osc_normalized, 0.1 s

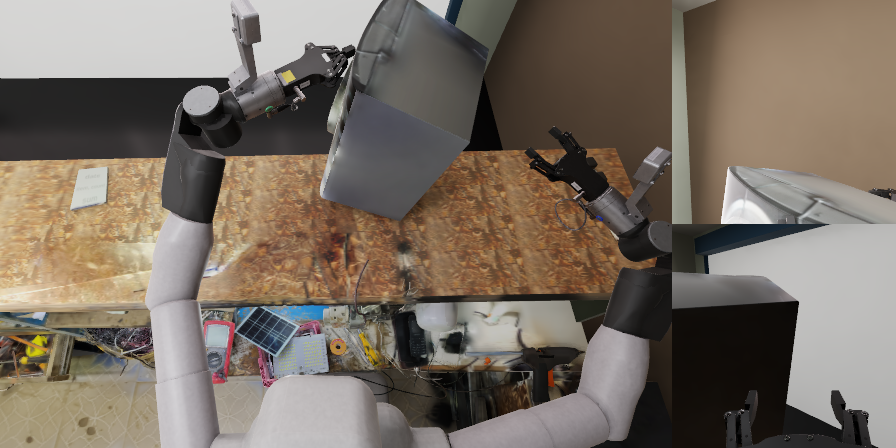R 542 -426 619, 76 63 14, 64 -77 0, 70. L 636 -41 757, 46 -88 11, -89 -46 0, 0. Camera 79 -3 1207, 44 -2 -90, -2 -100 1

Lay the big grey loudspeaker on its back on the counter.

[0.000, 0.000, 0.000, 0.000, 0.000, 0.000, -1.00, -0.030, -0.095, 0.028, 0.030, 0.012, 0.007, 1.00]
